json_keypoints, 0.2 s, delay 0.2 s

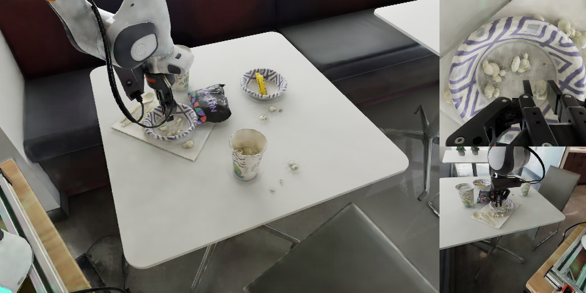R 501 145 39, 1 -1 -100, 26 97 -1, 23. Camera 185 -433 637, 44 49 -75, 75 -66 0
{"arm": {"points": [500.4, 146.7, 158.5, 495.8, 124.3, 38.8, 507.0, 166.3, 38.4]}}

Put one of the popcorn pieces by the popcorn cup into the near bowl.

{"arm": {"points": [501.0, 148.5, 153.0, 494.6, 122.4, 32.9, 509.1, 174.7, 33.1]}}
